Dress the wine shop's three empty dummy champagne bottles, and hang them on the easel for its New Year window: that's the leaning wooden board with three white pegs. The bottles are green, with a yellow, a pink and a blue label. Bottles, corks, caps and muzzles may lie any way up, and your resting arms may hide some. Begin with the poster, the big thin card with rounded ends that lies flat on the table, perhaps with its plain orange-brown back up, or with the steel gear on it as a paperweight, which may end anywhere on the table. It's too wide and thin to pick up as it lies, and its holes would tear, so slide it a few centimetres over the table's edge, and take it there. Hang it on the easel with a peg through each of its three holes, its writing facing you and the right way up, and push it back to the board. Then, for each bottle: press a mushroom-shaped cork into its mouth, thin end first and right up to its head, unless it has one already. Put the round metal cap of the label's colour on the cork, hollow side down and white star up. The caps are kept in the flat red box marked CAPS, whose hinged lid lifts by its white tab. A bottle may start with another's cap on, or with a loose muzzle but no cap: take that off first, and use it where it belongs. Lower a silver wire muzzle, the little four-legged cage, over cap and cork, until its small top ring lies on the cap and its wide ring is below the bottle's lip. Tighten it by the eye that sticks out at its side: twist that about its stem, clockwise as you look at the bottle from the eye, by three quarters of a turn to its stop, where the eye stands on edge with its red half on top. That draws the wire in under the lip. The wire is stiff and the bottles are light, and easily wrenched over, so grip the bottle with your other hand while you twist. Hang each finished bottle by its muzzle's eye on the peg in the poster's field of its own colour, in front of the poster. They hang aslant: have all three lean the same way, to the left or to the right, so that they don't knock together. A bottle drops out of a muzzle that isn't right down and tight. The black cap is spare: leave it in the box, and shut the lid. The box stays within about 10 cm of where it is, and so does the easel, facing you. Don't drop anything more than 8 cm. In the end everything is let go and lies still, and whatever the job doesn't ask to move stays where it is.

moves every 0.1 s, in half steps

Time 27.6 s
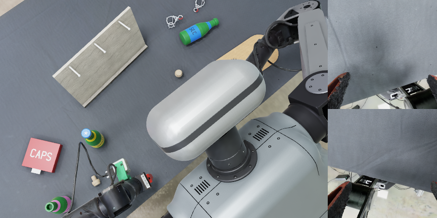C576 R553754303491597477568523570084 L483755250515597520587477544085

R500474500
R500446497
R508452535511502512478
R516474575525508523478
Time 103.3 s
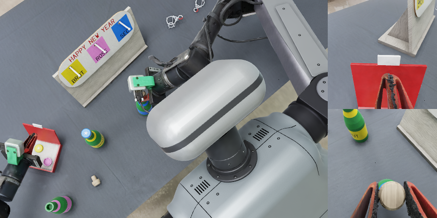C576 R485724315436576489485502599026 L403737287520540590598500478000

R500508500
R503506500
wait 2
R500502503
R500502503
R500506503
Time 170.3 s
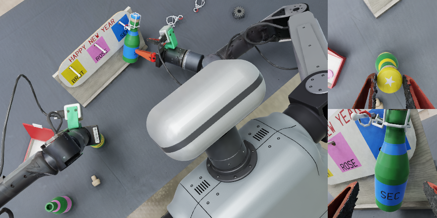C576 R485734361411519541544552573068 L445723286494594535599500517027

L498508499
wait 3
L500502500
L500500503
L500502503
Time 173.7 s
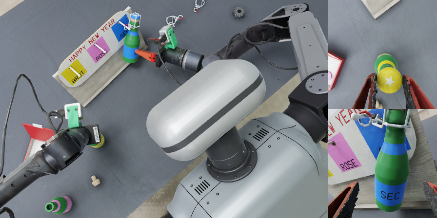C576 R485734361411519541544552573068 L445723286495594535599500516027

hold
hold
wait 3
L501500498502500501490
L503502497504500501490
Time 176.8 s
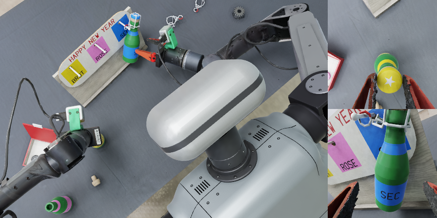C576 R485734361411519541544552573068 L445726286494593536599500517027

L499504502
hold
hold
L499502502498500499520
L499502502498500499520
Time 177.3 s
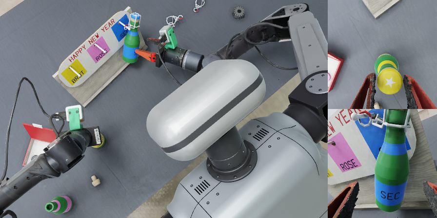C576 R485734361411519541544552573068 L445726286494593537599500516030

L500502500500500500516
hold
hold
hold
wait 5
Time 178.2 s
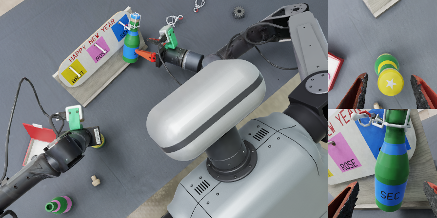C576 R485734361411519541544552573068 L445726286494593536599500517046

R506506502506482499484 L500498500
R515512504513464497484 L500496500
R524516522519458492492 L501494498
R526514529522454489500 L501494498
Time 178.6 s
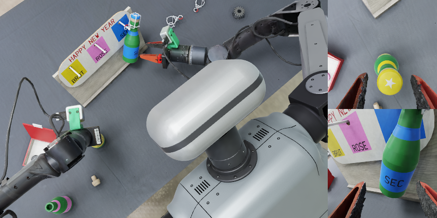C576 R487737358403519516523546586052 L445726286494593536599500516046

R516504528524452489500 L500494497
R510498529526450487500 L498494499
R506496528527450483500 L498494499
R504494529528450481500 L498494499
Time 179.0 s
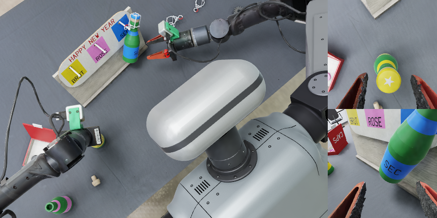C576 R490740359406530482492530595052 L445725286494593536599500516046

R505492532526456480500 L500494497
R505496538535458477500 L498494496
R508498540535458477500 L498492496
R508496540532460477500 L498490496
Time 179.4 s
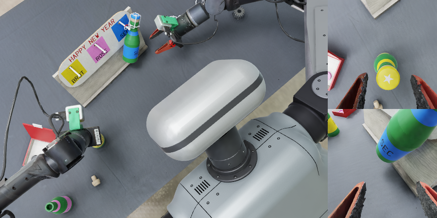C576 R495742365420549465470517594052 L445724286494593536599500516046

R509502546533460475500 L498488496
R510504552534460474500 L499488494
R505506558534462474500 L498486496
R500506560536460475500 L498486496
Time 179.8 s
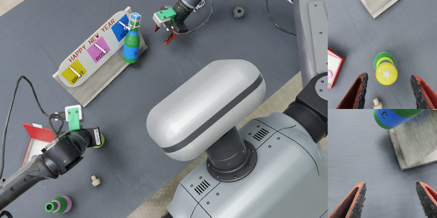C576 R501746376447575460444504583052 L446721285495593537599500516046

R499506564534458474500 L497486495
R497504567531458474500 L498486493
R511504576528456479500 L497486495
R522504580525452482500 L498488496
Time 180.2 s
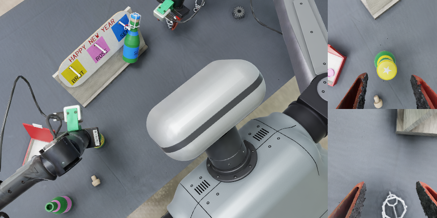C576 R507750391474590465420500561052 L446719284495593537599500516046

R530510568517458485500 L498490496
R528514551510464490500 L498490496
R508510522504480495500 L498492496
R495502503 L497496497
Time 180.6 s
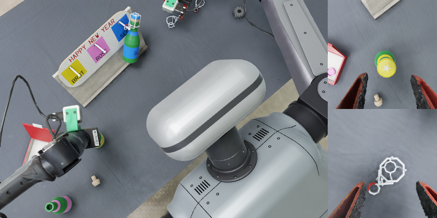C576 R513752401485593467410501544052 L446717284495593537599500516046

R491498495
R494498495
R495498496
R497498497
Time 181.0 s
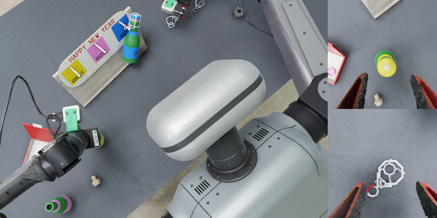C576 R512752400486593467410502544052 L446717284495593537599500516046

hold
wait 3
R497516495
R493534489500498500500
R492540488
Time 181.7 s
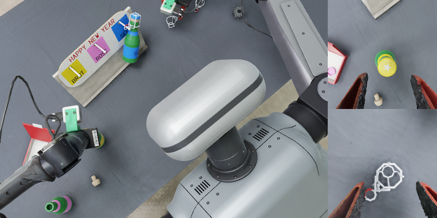C576 R511754400486593467410502543052 L446717284495593537599500516046

R494544485
R496536486
R498532490
R498526493
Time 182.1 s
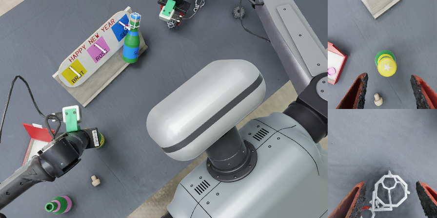C576 R510760397486593467409502542052 L446717284495593537599500516046

R498522496
R498512496
R500506500
R500504503
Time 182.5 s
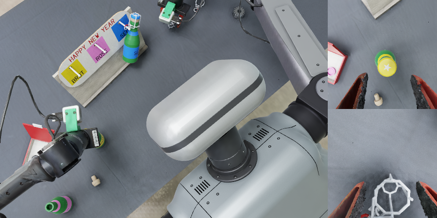C576 R510762397487593467409502542052 L446717284495593537599500516046

R500504503
hold
hold
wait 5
R500500500500498500460
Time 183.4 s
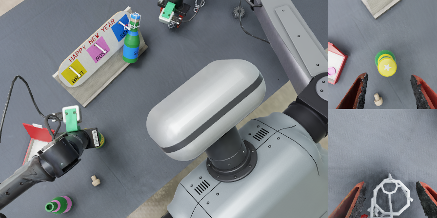C576 R510762397486593467409502542045 L446717284495593537599500516046

R500500500500498500460
R501500498500500500463
R501500498500500500464
R502500501500500500464
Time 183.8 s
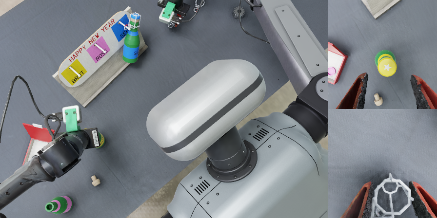C576 R510762397486593467409502542037 L446717284495593537599500516046

R500500500500500500464
R500494500
R501488498
R500478500
R500468503
R504458508
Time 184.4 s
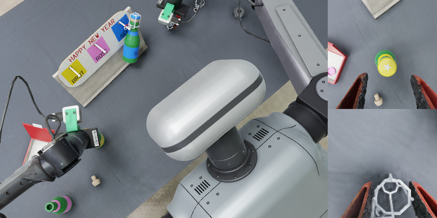C576 R509761395487593466409502541037 L446717284495593537599500516046

R502448510
R502462510
R502478510
R503490505
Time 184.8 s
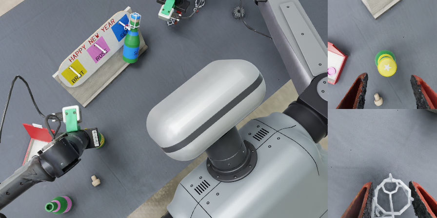C576 R510755396487594467409502541037 L446717284495593537599500516046

R502492501
R500494503
R500496503
hold
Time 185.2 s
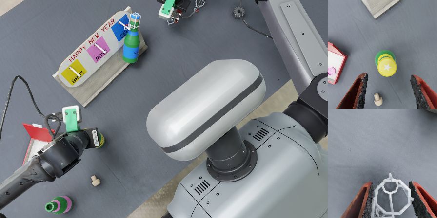C576 R510754396487594467409502541037 L446717284495593537599500516046

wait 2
R491486472486508504490 L510500519512506502510
R485472446472516506490 L521500538526512503510
R479460424461522507490 L537502553538518500506
R477452411455524507490 L546504558542520498500
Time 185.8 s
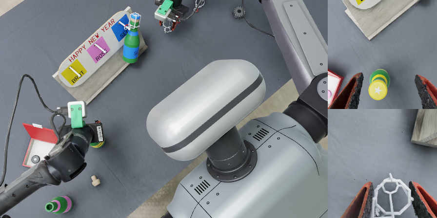C576 R506748383479583449415509551037 L449716293496583556600500508056

R475450407452524508490 L548502552544522500500
R476452409451526504490 L551502549544522500500
R478454407448524501490 L552500540544522500500
R477456404448522501490 L553498533543522501500
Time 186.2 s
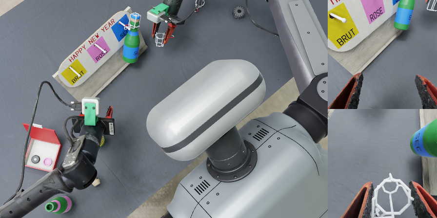C576 R499735365465560428424527559037 L458715304505560580600502492056

R479458403446522497490 L555494521543524504500
R479456403444520496490 L555492514543524507500
R477456404444518496490 L554492503541522510500
R476456403443518495490 L552492496538522513500
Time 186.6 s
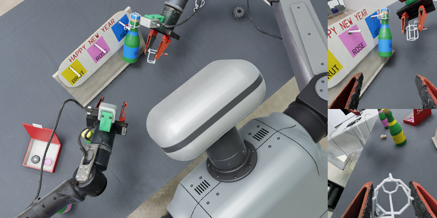C576 R493723346454528416433551554037 L468711308516532593596515478056

R477456401441516490490 L549492491537520517500
R477456401439514489490 L545492485539518522500
R477454401439512486490 L544492484537518525500
R476454400440510482490 L539496483534518528500
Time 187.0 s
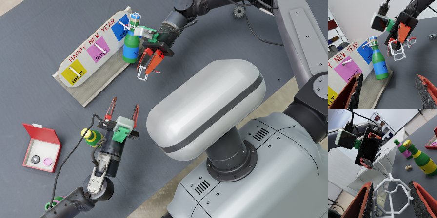C576 R487711328445496417443575534037 L477707306526508596588538473056

R478462413449506484490 L530496488530514527500
R483468422457502486490 L523500491524510525500
R491486451476500491490 L514502496511506514500
R497500475493498497490 L507504498
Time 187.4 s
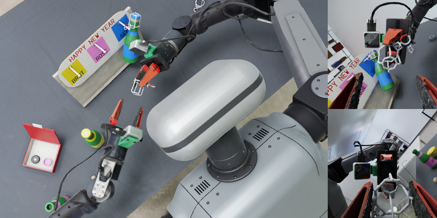C576 R485705317443481420449585516037 L480706304530499595580554475056

R498504493 L506502499
R498504496 L506502499
R497506497 L506500499
R497506497 L506502499
R498504496
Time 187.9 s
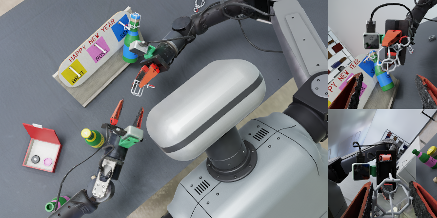C576 R485705317443481420450585516037 L480706304531499595580554474056

R500502497
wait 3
L505500519
L510500539
L513494544
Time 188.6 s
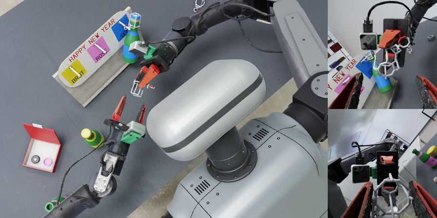C576 R485706316443481420450585516037 L482707308532500595580554473056

L512492539
L509494530
L505496525
L503498518
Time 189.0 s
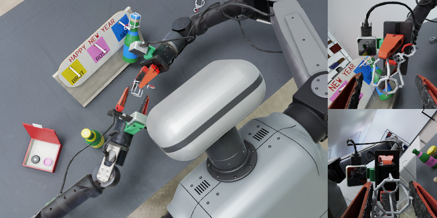C576 R485706316443481420450585516037 L484707314532500595580554473056

L503498515
L500498510
L498496506
L496498502
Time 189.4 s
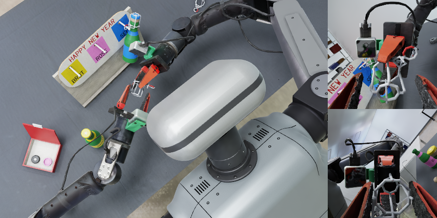C576 R485706316443481420450585516037 L484707315532499595580554473056

L496498502
L496498502
L496498502
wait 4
L500500500502500501460
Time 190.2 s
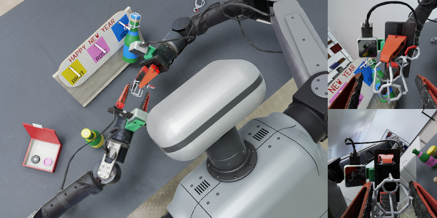C576 R485706316443481420450585516037 L484707315531499595580554474049

L500500500502500501460
L500502500500500500460
L500500500500500500467
L500500500500500500467
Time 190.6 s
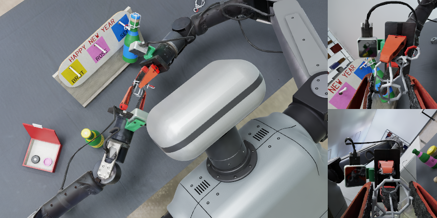C576 R485706316443481420450585516037 L484707315531499595580554474034

L500500500500500500467
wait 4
R500500500500500500516
R500500500500500500516
R500500500500500500513
hold
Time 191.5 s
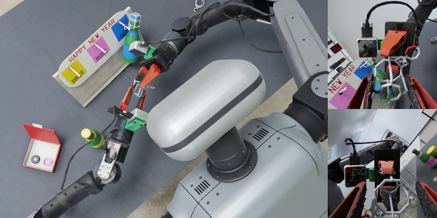C576 R485706316443481420450585516051 L484707315531499595580554474034

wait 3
R505502507
R510504516
R520506529
R524510537
